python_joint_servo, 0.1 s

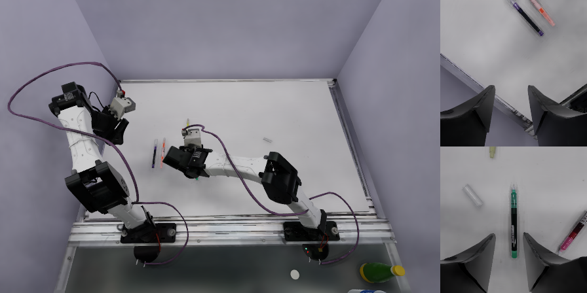R joints 69 128 106 -43 39 54, 260 143 78, 70 9 -71, 11 -99 -1, 37. L joints 26 92 97 -84 26 69, 294 402 219, 34 -31 -89, -70 -71 -2, 44. Camera -167 45 951, 49 -1 -87, -1 -100 0
right.servo_j([1.205, 2.230, 1.857, -0.750, 0.686, 0.944])
right.gripper.move(0.037)
left.servo_j([0.455, 1.605, 1.699, -1.467, 0.448, 1.196])
left.gripper.move(0.044)

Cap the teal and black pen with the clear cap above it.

right.servo_j([1.195, 2.278, 1.795, -0.662, 0.682, 0.931])
right.gripper.move(0.036)
left.gripper.move(0.045)
